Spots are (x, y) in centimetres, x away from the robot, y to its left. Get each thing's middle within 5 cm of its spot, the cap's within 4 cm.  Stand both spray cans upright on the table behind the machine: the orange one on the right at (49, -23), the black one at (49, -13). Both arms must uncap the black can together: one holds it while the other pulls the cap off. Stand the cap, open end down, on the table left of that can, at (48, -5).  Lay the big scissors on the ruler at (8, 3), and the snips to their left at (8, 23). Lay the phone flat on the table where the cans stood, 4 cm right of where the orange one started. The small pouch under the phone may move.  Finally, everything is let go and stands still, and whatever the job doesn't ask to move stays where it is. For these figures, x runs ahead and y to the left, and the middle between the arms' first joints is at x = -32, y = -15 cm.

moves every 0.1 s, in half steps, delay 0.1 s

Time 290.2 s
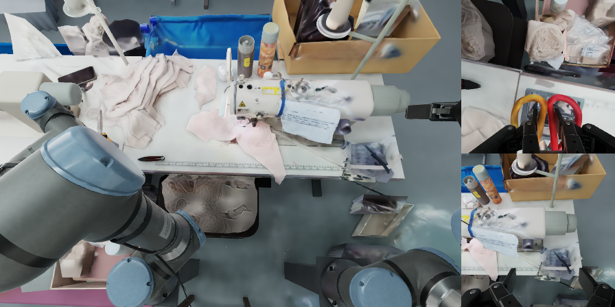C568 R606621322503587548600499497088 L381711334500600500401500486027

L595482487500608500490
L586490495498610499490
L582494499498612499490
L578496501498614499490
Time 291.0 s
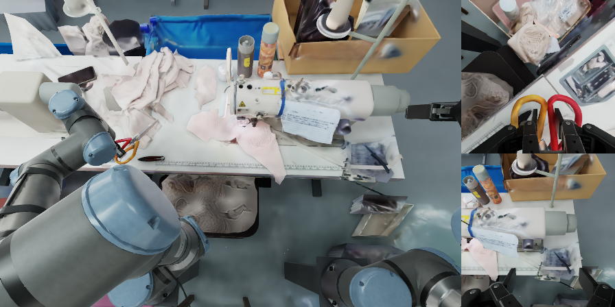C568 R606621322503587548600499497088 L402707332500600500428500569027

L633508501500612500490
L667516499500602500490
L695522497500592500490
L708528494500578500490
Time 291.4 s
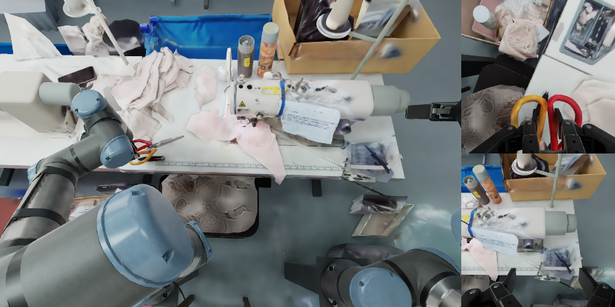C568 R606621322503587548600499497088 L417708332500600500466500594027

L713532491500566500490
L684542492500550500490
L655554491500538500490
L610562492500526500490
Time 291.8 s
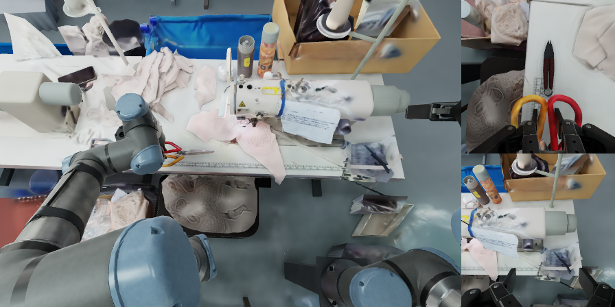C568 R606621322503587548600499497088 L441712332500600500495500600027

L575566493500516500490
L544564495500510500490
L525560498
L513544498
